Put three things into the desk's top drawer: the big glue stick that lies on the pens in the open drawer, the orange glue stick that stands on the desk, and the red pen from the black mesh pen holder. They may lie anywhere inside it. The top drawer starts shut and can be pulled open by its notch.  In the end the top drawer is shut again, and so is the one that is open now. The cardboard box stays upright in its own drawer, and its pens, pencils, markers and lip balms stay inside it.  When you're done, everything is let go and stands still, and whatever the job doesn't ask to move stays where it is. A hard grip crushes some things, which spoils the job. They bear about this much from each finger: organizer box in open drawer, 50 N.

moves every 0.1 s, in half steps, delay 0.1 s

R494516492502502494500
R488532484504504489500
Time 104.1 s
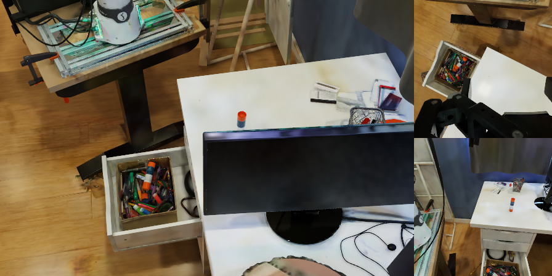C554 R497700530474596511579514560088e422627595

R472574462509510471500
R456610446512514458500
R438640432516518444500
R427654428515520440500
R424658429515520435500
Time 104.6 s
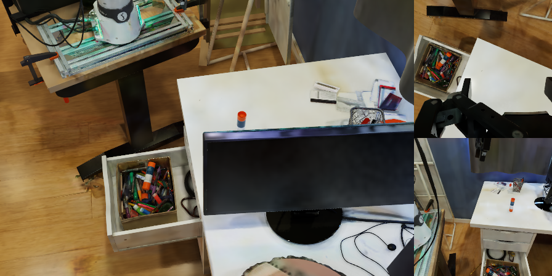C554 R492716520494598519584494554088e419627594

R428658431515520435500
R432656430513520435500
R436658425514520437500
R438662419513522439500
R438666411515522442500
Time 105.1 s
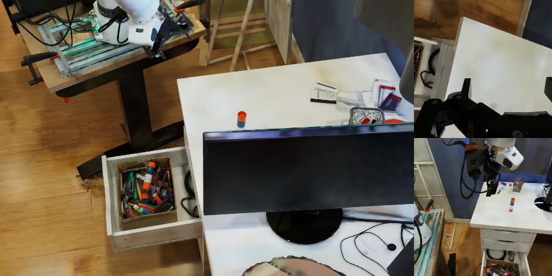C554 R479745507538588528579454539088e418627584

R436670404514520444500
R433674396513520445500
R438674392515518446500
R444674387516516444500
R461676393513514445500
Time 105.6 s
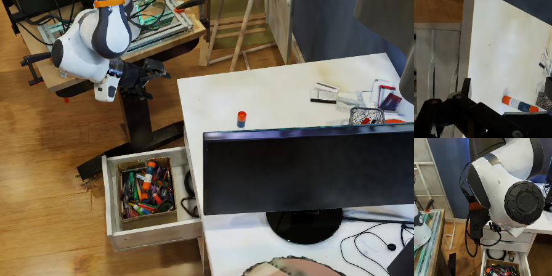C554 R467773494571565527561424522088e430635548

R477676400513512445500
R509668415512510449500
R533660422511510453500
R561648434508510456500
R580636440507508460500
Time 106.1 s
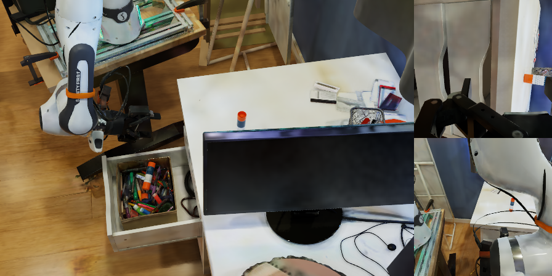C554 R465802481589538523537408509088e430667511

R582618449505508466500
R579606452503508470500
R557578460502506475500
R539554464500506481500
R518528470500504485500
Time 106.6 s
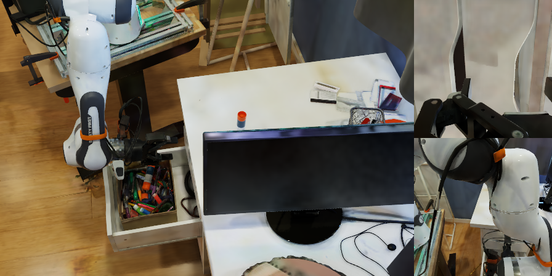C554 R479823476595522521522402503088e428695501

R505508472499504489500
R499496477498504493500
R498492480500504494500
R500492485499504496500
R502494488501504496500
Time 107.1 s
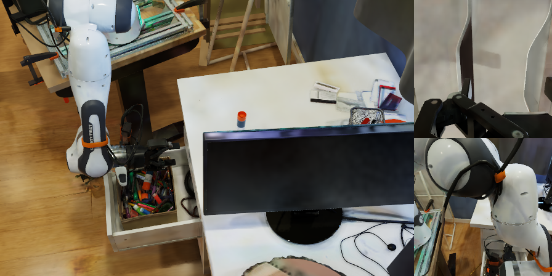C554 R480826473596519521519402504088e427701500

R501496492
R502498494
hold
hold
hold
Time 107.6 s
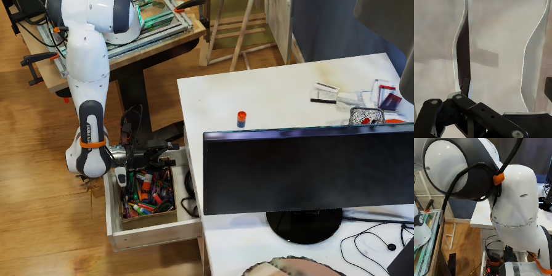C554 R480825472597517519517402504088e426701500

hold
hold
hold
R510506503
R521512507
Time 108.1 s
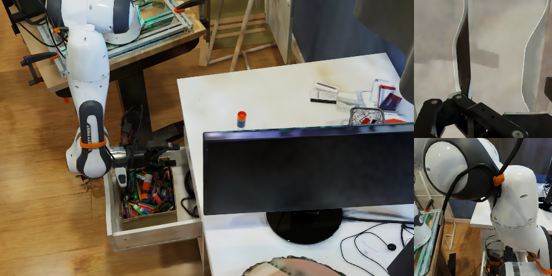C554 R480825472597517519517401503088e426702500

R539522510
R553532513
R558540515
R562544516
R555540513496496505500
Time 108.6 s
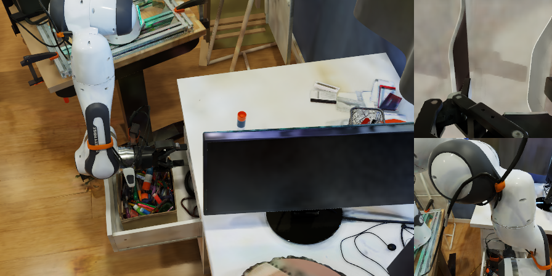C554 R488827473597515518514401502088e427704500

R547536511496496505500
R535528509496498505500
R527522507496498507500
R517514506496498507500
R511508504496498507500
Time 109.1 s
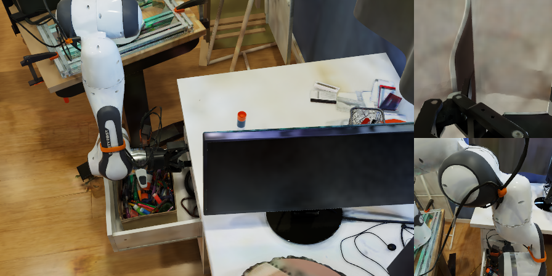C554 R496830475597514519514401501088e431707500

R505504504496498507486
R503502503496498507486
R499502504496498507480
R500500500500500500500
hold
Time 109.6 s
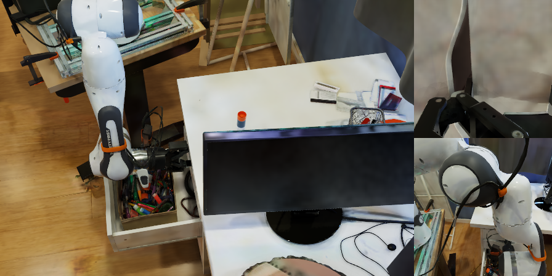C554 R497829475597513519513401501082e431707500

hold
R500500500500500500514
R492500499500500500483
R482500496500500500483
R456500492499500502481
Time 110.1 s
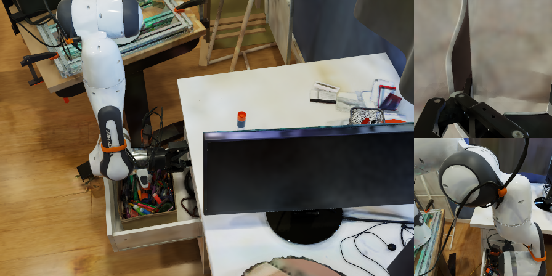C554 R497829475597513519513401501083e431707500

R430502488499500502483
R403502481499500502483
R383502479499500504483
R383502479
R383502479
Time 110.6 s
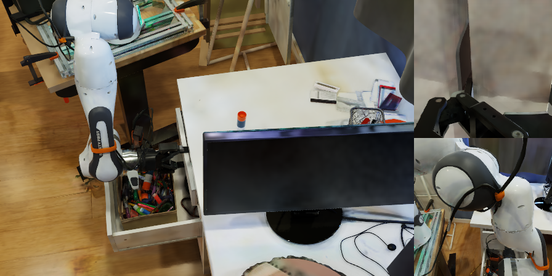C554 R487829473597513518513401501082e426708500

R387504480498496506490
R397504481498496506490
R396504483498494506490
R399504482498494506490
R404504484498494508490
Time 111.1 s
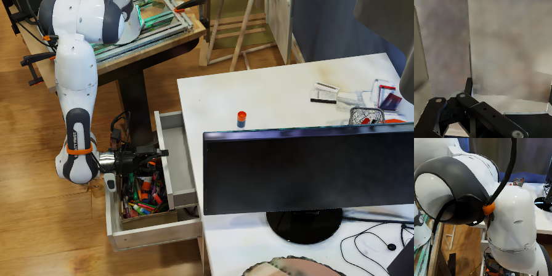C554 R471830470598513517513401501082e419709500

R422504488498494508490
R432504491498494508490
R440504491498494508490
R444504492498492508490
R447504494498492508490
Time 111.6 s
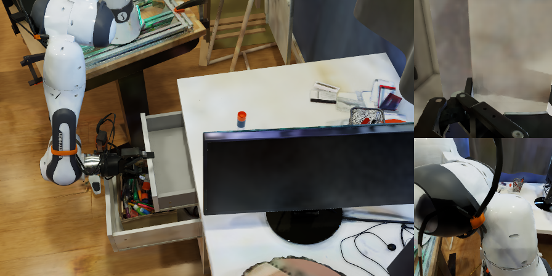C554 R459830467598513516513401502082e413712501

R451504495498492508490
R456504494498492508490
R458506495498492508490
R458506495498492508490
R458506495498492508490
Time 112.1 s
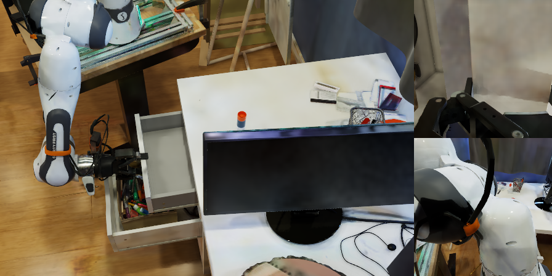C554 R455830466598513516513401502082e410713501

R463506497498494508514
R467506498498494508506
R473506498498494508506
R479504501498494508500
R486504506500492506500
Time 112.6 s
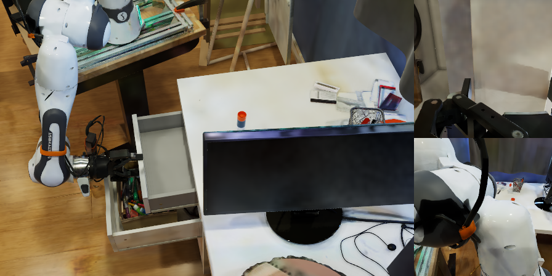C554 R451830465598515516514401502088e409713501

R491504510500492506500
R493504508501494504500
R496504505
R499502504
hold
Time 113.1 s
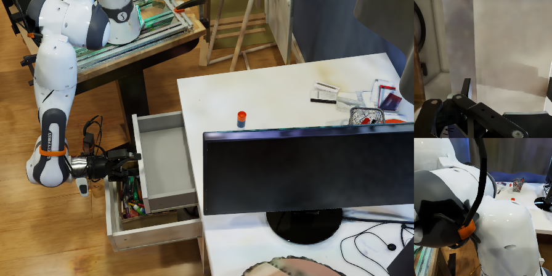C554 R450830466597516519516401503088e409713501

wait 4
R487492496
R471484493
R440474491498500506500
R413464489498500508500
R403486500493502527500
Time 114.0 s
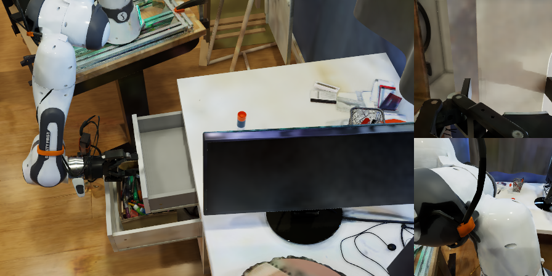C554 R445830465596520520519402503088e409712501

R405510514490504543500
R416540534487504561492
R428558553484500570492
R439566566482498576490
R441568571481498580500
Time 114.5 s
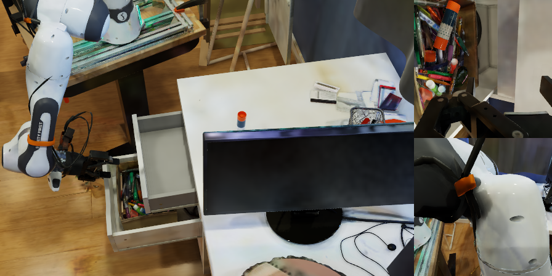C554 R425839466583552517552415508079e412702501

R439568571479500579493
R437566572479500577500
R441570567482500568494
R446576563486500556500
R462590547490498537500
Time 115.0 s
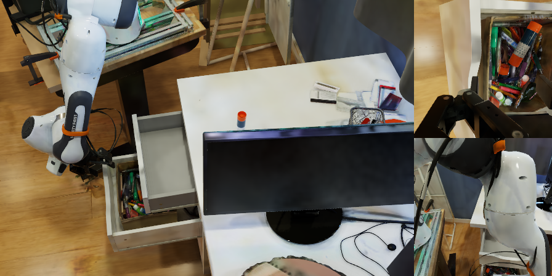C554 R413855475546588511587453516071e430695501

R473608533493498523500
R474610521495500509500
R472610508495500503500
R461582496494500498500
R451556488492502498500
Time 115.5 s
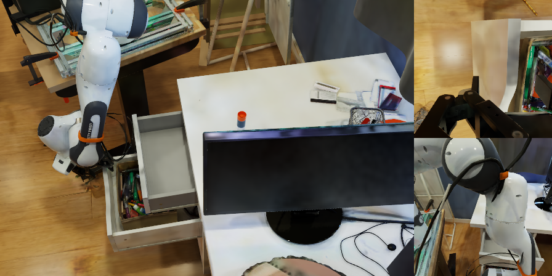C554 R408870480532594510592466518070e434705501

R426534481493502496500
R405518476493500496500
R381514472492500498500
R363514469494500498500
R376514473494500498500
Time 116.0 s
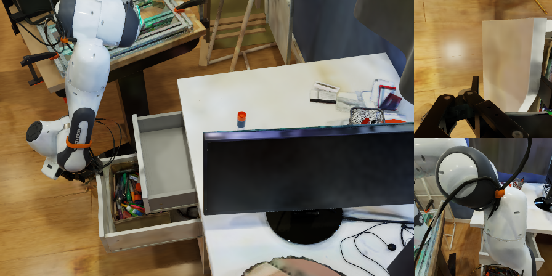C554 R396873478532594509593466517070e428711500

R400514476495500496500
R442498485495500496500
R479480493497500495500
R514452502
R535424509502502494500e511418499
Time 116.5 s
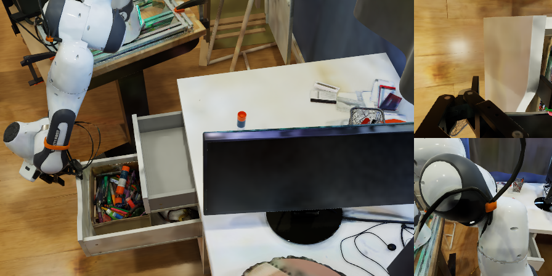C554 R381872474531595507593468517070e420712500

R570420523508514496492e534406500
R602426535515526499492
R636446548520538502486
R656466557525544508492
R657480559524546510487
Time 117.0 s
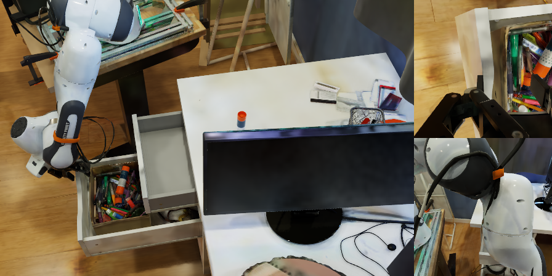C554 R394863473531595509595468505057e428703500

R650486557524548510493
R614486549518540508492
R580486538513534504500
R541486528506524502500
R517486520503518499500
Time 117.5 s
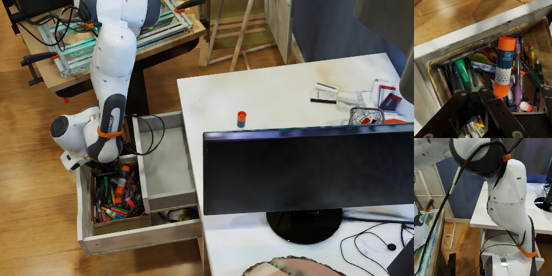C554 R418862480527595516595476481044e444698503

R503486516501512496500
R502488513499510496500
R502488513499508496500
R505488512499508496500
R505490510499506496500
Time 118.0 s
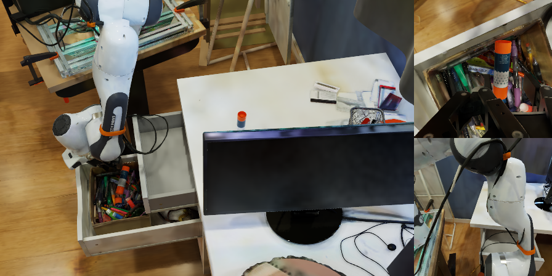C554 R418862481527595516595477477044e445697503

R508492507
R508496502
R506500502
R502502501
hold
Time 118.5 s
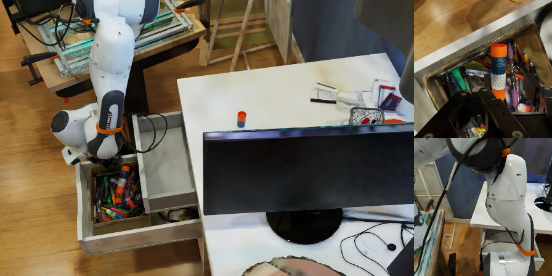C554 R419860482529595515593475474044e443695503

R498504499
R496504499
R496504499
R496504499
R498504499
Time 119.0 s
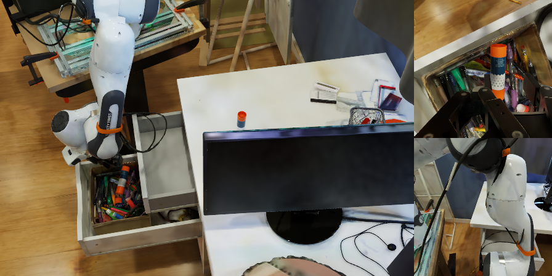C554 R419860482529595515594475475044e443695503

R498504499
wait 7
R502514501
R506526502
R513550504
R520572504
R522586503
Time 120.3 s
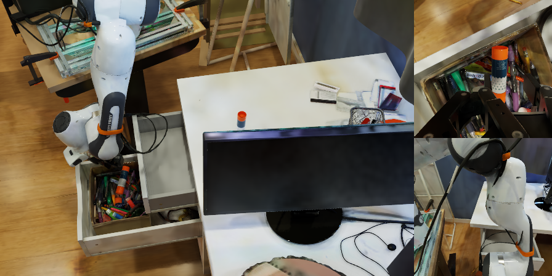C554 R420863483529595515594475475044e443698503

R522594503
R519586500
R516578497
R511558493
R506542489
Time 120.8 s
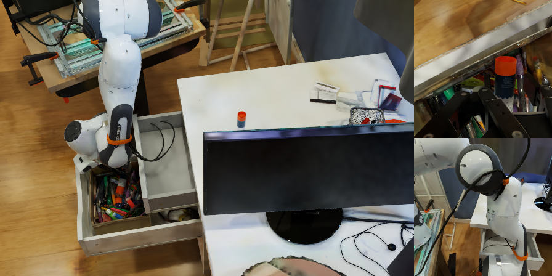C554 R424877486529595516594476475044e444709502

R502526488
R502514488
R501508490
R501504490
R502504492
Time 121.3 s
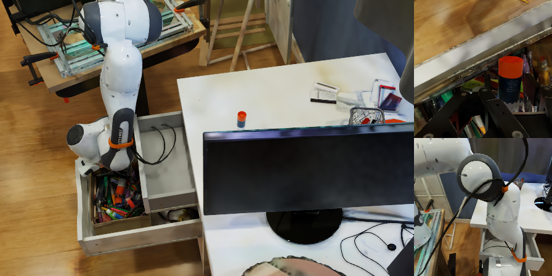C554 R425881485529595515594476475044e444713502

R502504494
R501504496
R501504498
hold
hold
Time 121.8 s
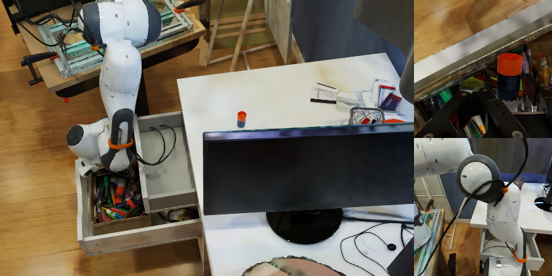C554 R425881484529595515594475475044e443714502

hold
hold
R500500500500498500460
R500500500500498500460
R500500500500498500460
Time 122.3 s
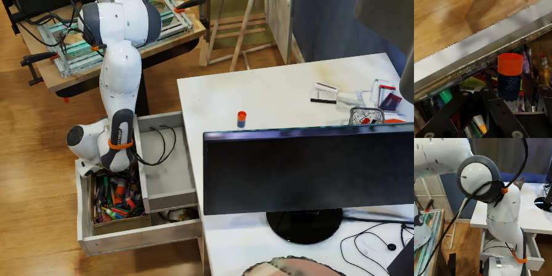C554 R425881484529595514594475475036e443714502

R499500502500498500469
R499500502500498500473
R499498502500498500473
R499498502500500500473
hold
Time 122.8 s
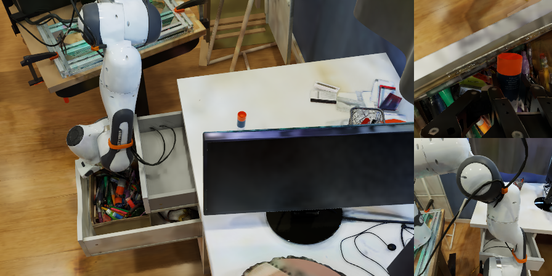C554 R425881484529595514594475476027e443714502

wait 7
R496486501
R492474498
R483438493
R475402488500498500490
R479354481496492499490
R490320478494488498490
R509290478491482495490
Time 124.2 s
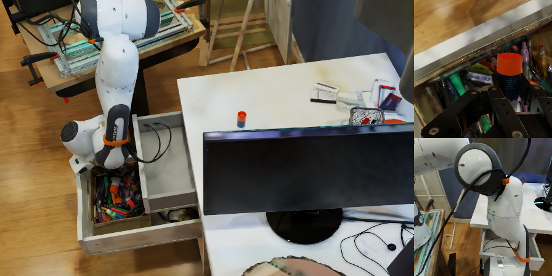C554 R420872481527596512595476477027e443705503

R524274483491476495490
R535264490490472493490
R540264494490472493490e509286589
R549274497490472491490
R555286499490474491490
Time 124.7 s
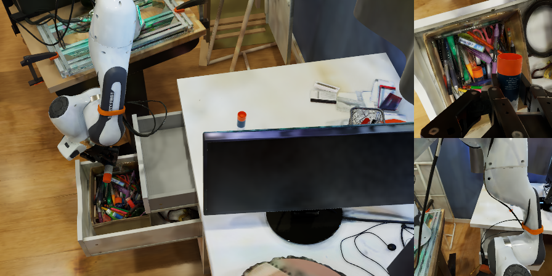C554 R420838472525597508597476494027e446676510

R575318495492478491490
R597346493494482492490
R628390487496486494490
R650424483499488496490
R660454478501490498490
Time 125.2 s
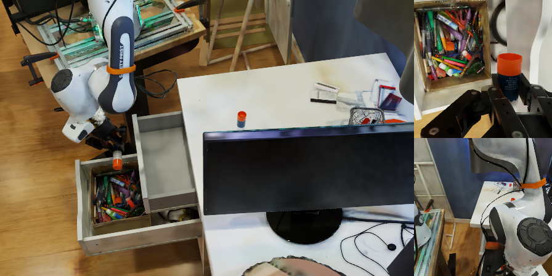C554 R434810466527596503596473511027e447654524

R664472473500492500490
R651496467
R636514462499496502490
R607548467
R584580473501500504490
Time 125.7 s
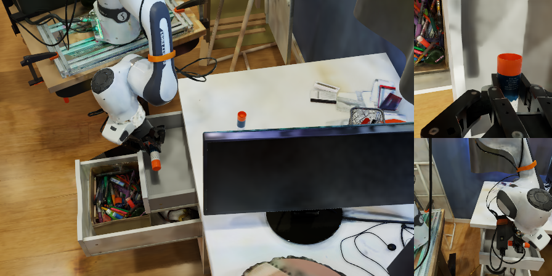C554 R463807462529596503594471518027e455653529

R562614482
R550636487e537608436
R539634489e528606440
R533622488
R524588483
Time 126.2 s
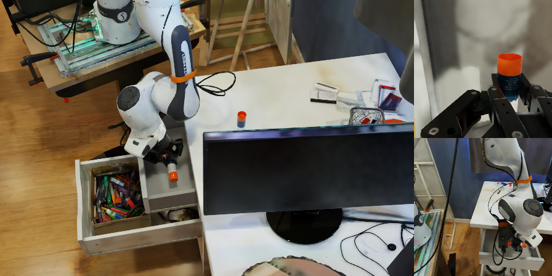C554 R473825462526596504595473518027e462666523

R522560478
R520532477
R517514480
R516504484
R514502488
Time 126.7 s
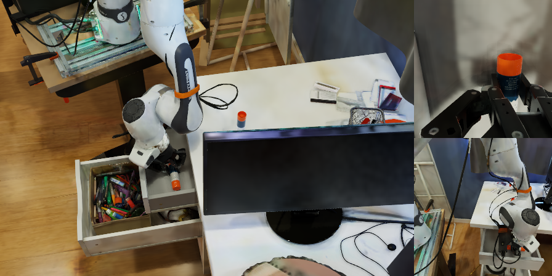C554 R475834461526596504595474518027e463674518

R514504490499500497514
R511504491499500497510
R511504493499500497510
R506504496
R503504499
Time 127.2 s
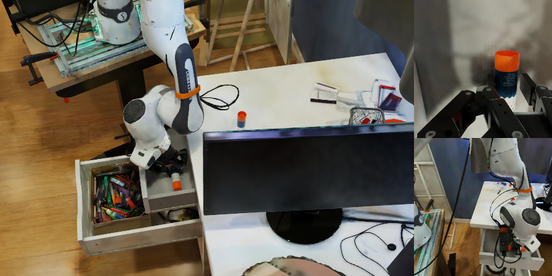C554 R476834460527596503595473518037e463675518

R500504500
R500504500
R500504500
R499504502
R499504502
R499504502
R499504502
R499504502
R499504502
R499504502
R499504502
R499504502
R499504502
R499504502
R496488501503502499500
R491470501
R481424500508506496500
R472378502513510494500
R474340510523518486500
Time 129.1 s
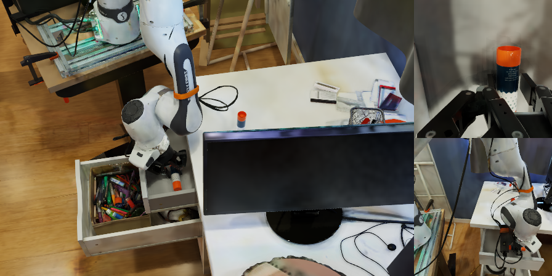C554 R475832458528596503594472517037e462673518

R476320524533526483500
R491326541545536479508
R502342553552544475508
R512362561562550472511
R514376561566552471505
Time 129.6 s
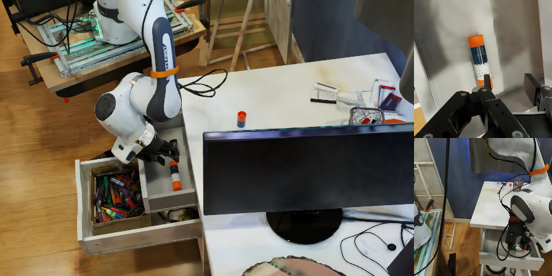C554 R474807455543589514590457494045e454659523

R516386560568554471508
R521390553568554471505
R531400548568554471508
R543408543569554470500
R554424542569554468506
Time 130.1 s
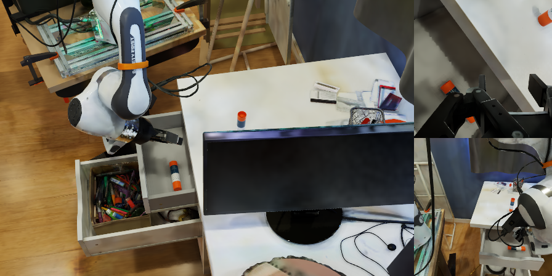C554 R478790462567569526571450450058e445654523

R561438545571554468500
R568460549571554468505
R573478555573554469500
R578492557574552467505
R580498557574552467500e487518481
